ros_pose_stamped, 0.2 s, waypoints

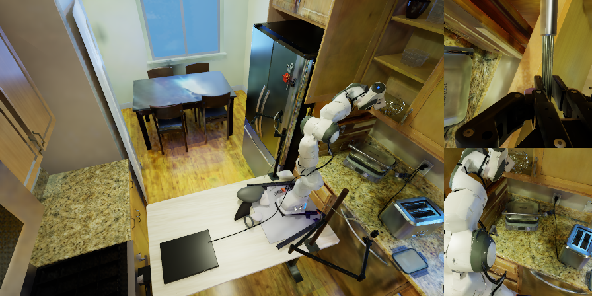R 602 247 571, 62 41 -66, 55 37 75, 12. Camera -834 -745 1411, 23 70 -67, 95 -31 0
pose: {position: {x: 0.6017, y: 0.2473, z: 0.5706}, orientation: {x: 0.431, y: 0.804, z: 0.361, w: 0.193}}
gripper: {position: 0.0118}

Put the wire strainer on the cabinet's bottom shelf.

pose: {position: {x: 0.6936, y: 0.2622, z: 0.5897}, orientation: {x: 0.425, y: 0.801, z: 0.373, w: 0.197}}
gripper: {position: 0.0002}
